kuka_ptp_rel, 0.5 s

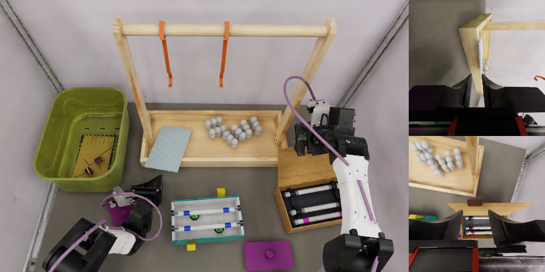R joints -7 103 104 -52 -10 -14, 455 -338 226, 61 11 -78, 18 -98 1, 67. L joints -28 102 25 57 -29 -95, 388 156 74, 95 4 -32, 32 -8 94, 26. Camera 4 -2 1050, 50 0 -86, 1 -100 1

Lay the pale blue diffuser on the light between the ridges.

R: PTP_REL {A1 0.24, A2 -0.21, A3 -0.48, A4 0.46, A5 0.11, A6 0.21}
R: GRIP(68.4)
L: PTP_REL {A1 -0.89, A2 4.26, A3 2.78, A4 1.27, A5 -1.76, A6 -2.13}
